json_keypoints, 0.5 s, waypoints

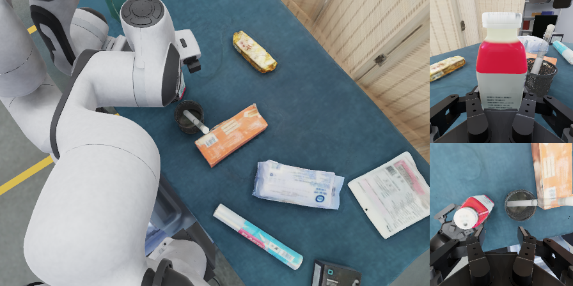R 269 159 210, -2 2 -100, -23 -97 -2, 54. L 301 221 85, 52 -80 -30, -84 -55 0, 52. Camera 189 -159 969, 11 15 -98, 80 -59 0
{"right": {"points": [271.0, 156.1, 330.1, 277.6, 194.6, 210.8, 260.2, 122.5, 209.6]}, "left": {"points": [237.9, 316.5, 120.9, 270.3, 200.9, 85.1, 330.9, 240.5, 85.1]}}

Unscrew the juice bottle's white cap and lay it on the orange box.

{"right": {"points": [288.3, 189.0, 356.9, 323.9, 210.4, 237.0, 252.7, 169.0, 236.8]}, "left": {"points": [237.2, 316.1, 120.4, 285.8, 211.6, 83.3, 313.0, 229.3, 83.2]}}
